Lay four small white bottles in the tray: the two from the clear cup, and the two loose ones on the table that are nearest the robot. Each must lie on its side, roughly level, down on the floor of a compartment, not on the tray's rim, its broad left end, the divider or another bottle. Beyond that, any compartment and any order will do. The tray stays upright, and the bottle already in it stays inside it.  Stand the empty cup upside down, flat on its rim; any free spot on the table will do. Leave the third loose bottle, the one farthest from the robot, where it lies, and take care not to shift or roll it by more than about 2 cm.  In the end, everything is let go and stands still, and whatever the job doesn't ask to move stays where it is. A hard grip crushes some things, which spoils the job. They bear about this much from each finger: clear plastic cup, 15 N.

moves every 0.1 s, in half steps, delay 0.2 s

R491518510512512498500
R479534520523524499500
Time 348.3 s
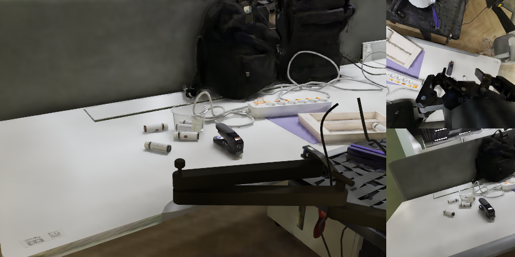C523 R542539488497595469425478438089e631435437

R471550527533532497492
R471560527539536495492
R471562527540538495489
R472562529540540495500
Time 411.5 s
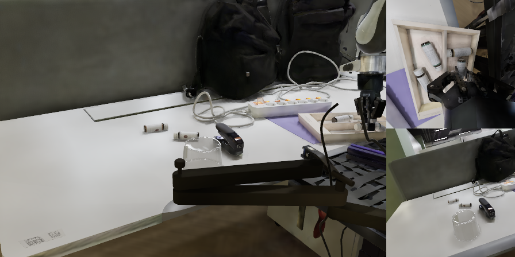C523 R636619515502597474510474404023e651452486

R498510501
R500506500
hold
hold
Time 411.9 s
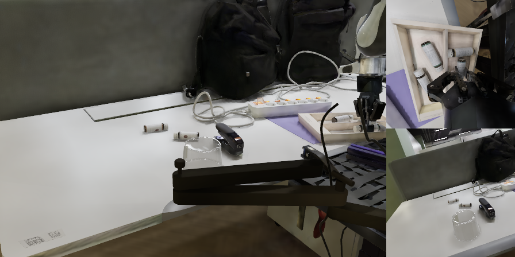C523 R636621515502597475510475404023e651453488

hold
R500498500500498500514
R500498500500498500512
R500498500500500500512
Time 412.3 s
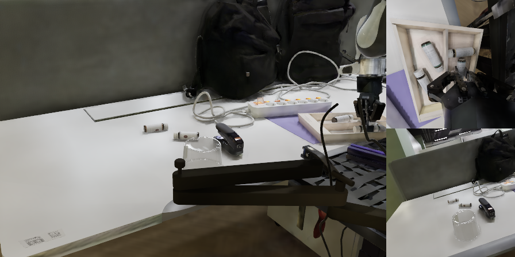C523 R636621515502597476510475404023e651454488

R500498500500500500505
hold
hold
hold
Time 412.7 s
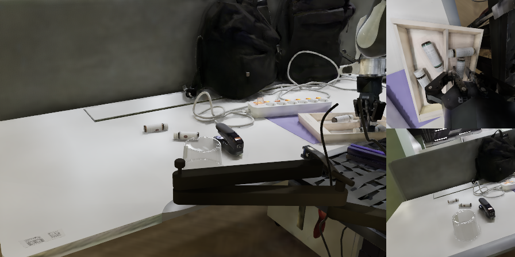C523 R636621515502597476510475404035e651453487

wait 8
R499472504
R499446511
R496410518
R496380520
R477382512
R457394504501498497500
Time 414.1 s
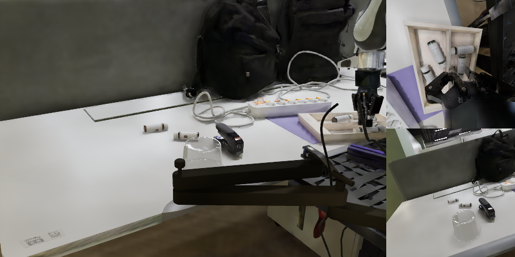C523 R634615519501597476509476403035e650450483

R434430487
R420460477501500497500
R419482473501502497500
R413494475
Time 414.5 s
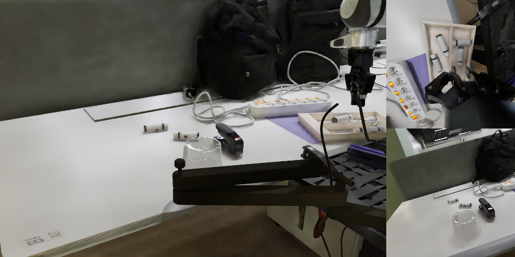C523 R625601522502598478509478403035e642442471

R408498478502506499500
R403500482504506501500
R428502488504506501500
R427504489504506501500
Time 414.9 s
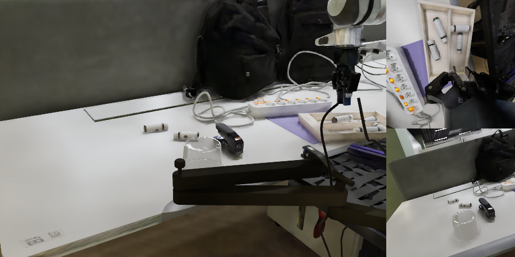C523 R612600519503598479508479403035e637441470

R421506491505506502500
R406506492505506502500
R423506492503504503500
R418508494503504503500
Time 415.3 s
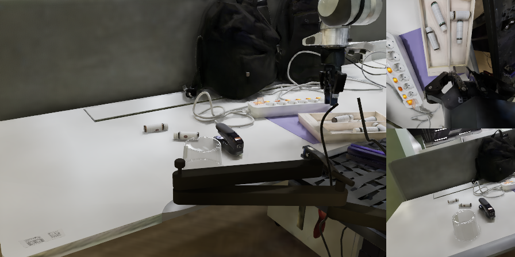C523 R602600518503598482506482402035e634441470

R413508498503506503500
R400510498503506503500
R422510499
R417510499501504504505
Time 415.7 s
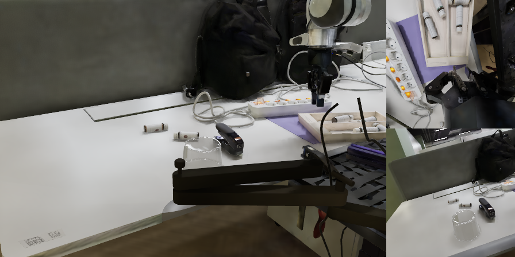C523 R591599516503599484504484401035e631442471

R413512500501506504505
R401512500503506503500
R422512499e474520530
R420514500
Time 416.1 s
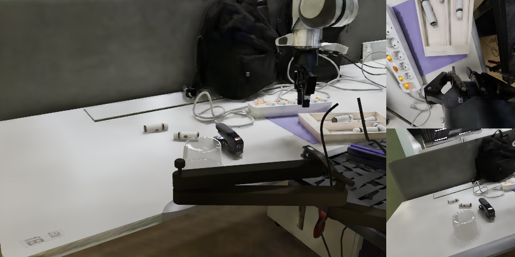C523 R579600516502599486503486401041e628443473

R418514501503504501500
R407514500503506503500
R427514502
R424516501
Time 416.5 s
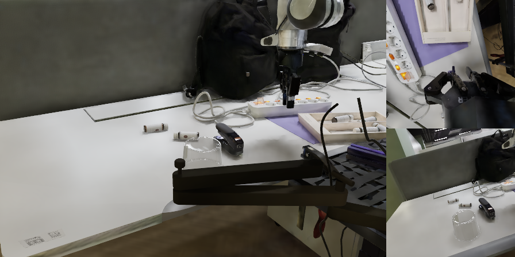C523 R568600514502599488502488401041e624445475

R421516504503506501500
R408518504503506501500
R429516501
R424518501500504500500
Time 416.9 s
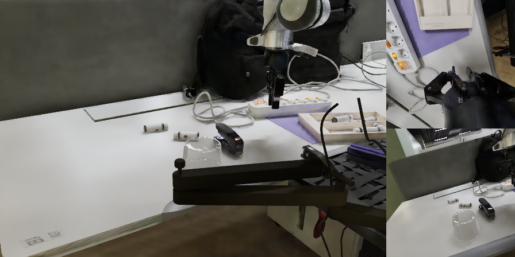C523 R556600514500600490500490400041e620447477

R422518501502506499500
R411518501501506497500
R432518500
R430518499501504496500
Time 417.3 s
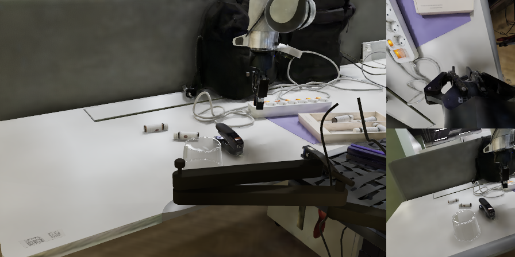C523 R545600513499600492498492400041e615450479

R427520502501504496500
R417520503502504495500
R436520503501504496500
R431520502501504496500
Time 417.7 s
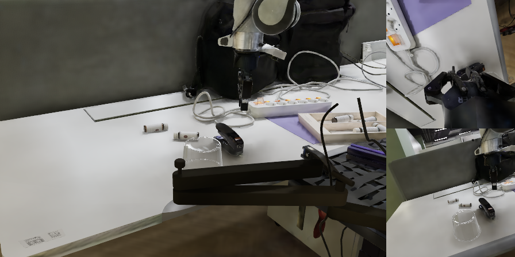C523 R535600512498600494497494400041e610452481

R427520504501506496500
R417520503502506495500
R437522502502504493500
R433524502502504493505
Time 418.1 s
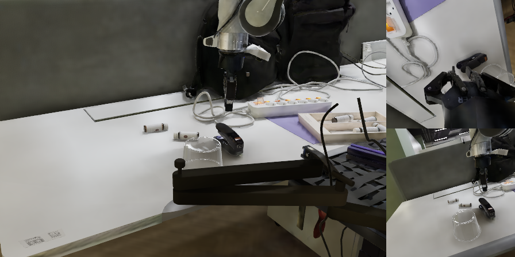C523 R522600511497600496495495400041e604456482

R427524504502504493505
R421524504502506495500
R436524505502504495500
R444524504502504495500
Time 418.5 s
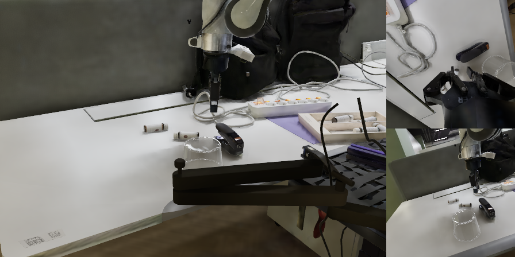C523 R511600510498600497494497400046e598460482

R454524507502504493500
R458524508502504493500
R463522508502504493500
R471522508502504493500
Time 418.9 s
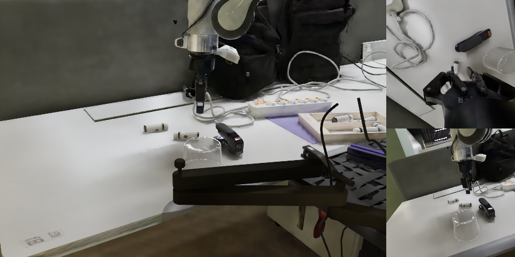C523 R502601509498600498493498400046e593464482

R477522508502502493500
R482522508502502495500
R484522508501502496500
R486522507500502494500
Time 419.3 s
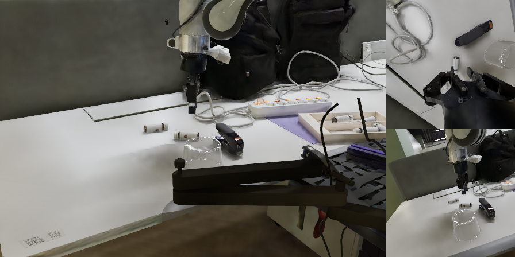C523 R497601509498600499492499400046e591466482

R487522506502504493500e473524496
R492522507502504493500e477520495
R498522505500502494500
R501520502498502494500
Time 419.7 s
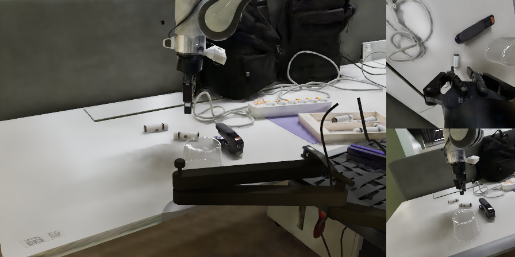C523 R494601509498600500492500400046e589468482

R505518502498502494500
R506518504498502494500
R507518502498502494500
R504516501
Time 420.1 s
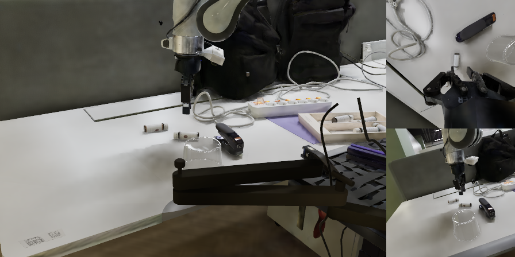C523 R494601510498600500492500400046e588469482

R502512499
R499506498
hold
hold
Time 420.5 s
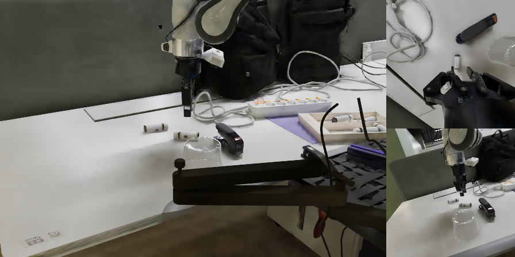C523 R495604510500600500491500400046e587470482

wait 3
R503524501
R503552501
R503572501
R497578503
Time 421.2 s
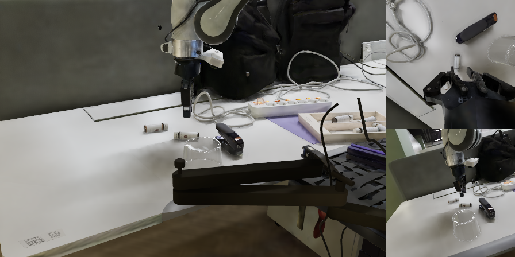C523 R495605510501600499491499400046e587471482

R489572506
R486550507504498505500
R484538510504498505500
R484530510504498505500
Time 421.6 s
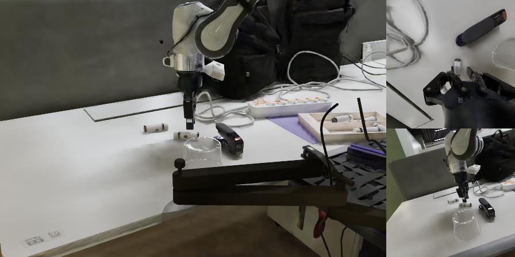C523 R497615509503600498491498400046e584476484

R486528509504498505500
R488528508504498505500
R487528506504498505500
R487528506504496507500
